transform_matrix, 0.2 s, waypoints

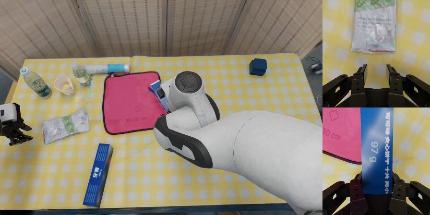R 521 -70 100, 11 3 -99, 49 -87 2, 43. L 458 539 70, 4 -12 -99, -93 -36 0, 35. Camera 222 -12 870, 40 0 -92, 0 -100 0
right matrix: 0.864 0.493 0.105 0.521 0.492 -0.870 0.033 -0.070 0.108 0.023 -0.994 0.100; gripper: 0.043
left matrix: 0.355 -0.934 0.041 0.458 -0.927 -0.357 -0.115 0.539 0.122 0.002 -0.992 0.070; gripper: 0.035

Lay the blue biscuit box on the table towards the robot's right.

right matrix: 0.843 0.532 0.077 0.519 0.530 -0.847 0.046 -0.068 0.090 0.002 -0.996 0.102; gripper: 0.033
left matrix: 0.336 -0.940 0.056 0.468 -0.928 -0.341 -0.151 0.537 0.161 -0.001 -0.987 0.074
